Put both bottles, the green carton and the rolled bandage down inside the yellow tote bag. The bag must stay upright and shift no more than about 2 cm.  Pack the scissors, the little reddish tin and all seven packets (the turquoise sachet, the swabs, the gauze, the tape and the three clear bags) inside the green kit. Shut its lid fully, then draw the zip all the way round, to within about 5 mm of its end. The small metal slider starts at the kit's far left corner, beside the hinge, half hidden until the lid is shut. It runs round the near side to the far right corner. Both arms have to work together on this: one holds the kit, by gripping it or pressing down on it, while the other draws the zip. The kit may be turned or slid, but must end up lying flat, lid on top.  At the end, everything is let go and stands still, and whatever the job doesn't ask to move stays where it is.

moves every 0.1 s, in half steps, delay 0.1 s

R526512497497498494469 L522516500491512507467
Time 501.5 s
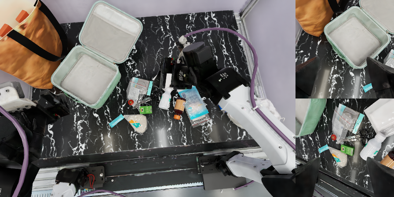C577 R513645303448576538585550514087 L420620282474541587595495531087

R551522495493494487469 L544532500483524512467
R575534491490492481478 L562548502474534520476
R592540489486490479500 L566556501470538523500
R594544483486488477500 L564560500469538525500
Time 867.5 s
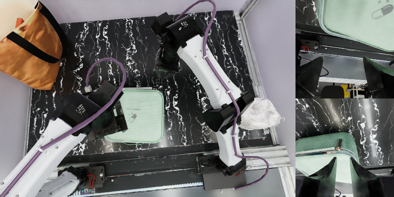C577 R513653314492599506597509476025 L466646255499600498595501530075

L504504504
L504504504
L502504504
L502502502
hold
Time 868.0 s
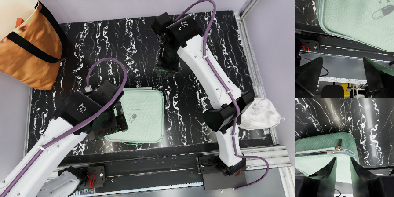C577 R513653314492599506597509476025 L466647255499600498595502530075

hold
hold
hold
hold
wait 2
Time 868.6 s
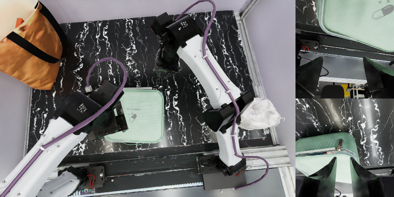C577 R513654314492599506597509476025 L466647255499600498595502530075

hold
hold
hold
hold
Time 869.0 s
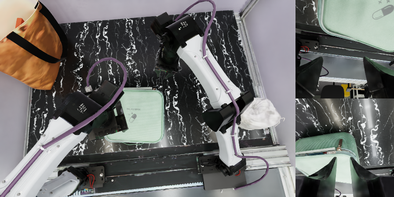C577 R513653314492599506597509476025 L466647255499600498595502530075

hold
hold
hold
hold
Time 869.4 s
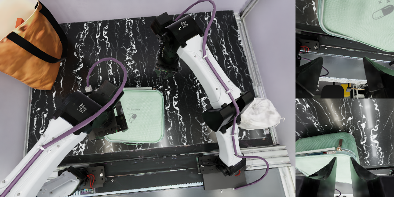C577 R513653314492599506597509476025 L466647255499600498595502530075

done
